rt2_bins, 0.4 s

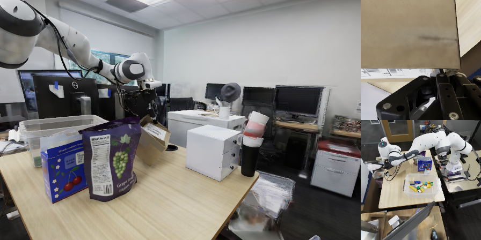R 788 25 146, 14 -21 -97, 83 55 0, 7. Camera 126 -591 351, 80 56 -21, 58 -82 4

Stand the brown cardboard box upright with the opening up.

0 113 153 118 129 128 129 255
